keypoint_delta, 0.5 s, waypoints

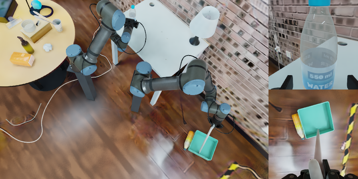R 769 1533 341, 14 97 -21, 70 -25 -67, 15. L 59 1323 1270, 18 29 94, 98 0 -18, 88. Camera 2200, 6 92 40, 100 -6 0

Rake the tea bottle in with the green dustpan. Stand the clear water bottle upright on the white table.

R389498567509496491487504510 L484470438507490497508492503
